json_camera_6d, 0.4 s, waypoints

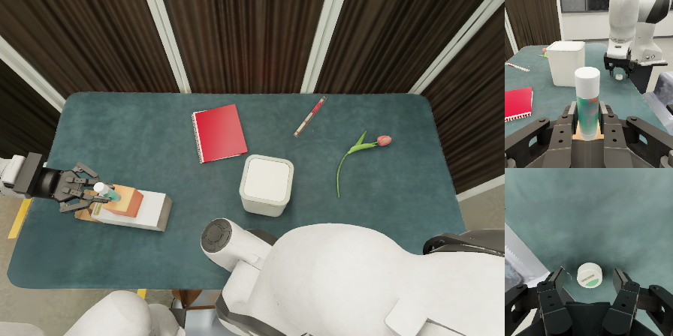R 18 296 787, 27 51 82, 47 -81 35, 59. L -380 64 698, 94 20 28, -8 92 -39, 23. Camera 863, 0 -39 -92
{"right": {"position": [0.018, 0.296, 0.787], "rotation": [-0.839, -0.291, 0.460, 0.472, -0.809, 0.350], "gripper": 0.059}, "left": {"position": [-0.380, 0.064, 0.698], "rotation": [0.332, -0.341, -0.880, -0.084, 0.918, -0.387], "gripper": 0.023}}

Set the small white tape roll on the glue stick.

{"right": {"position": [0.019, 0.296, 0.787], "rotation": [-0.839, -0.290, 0.461, 0.471, -0.810, 0.350], "gripper": 0.020}, "left": {"position": [-0.381, 0.063, 0.699], "rotation": [0.329, -0.344, -0.879, -0.085, 0.917, -0.390], "gripper": 0.000}}
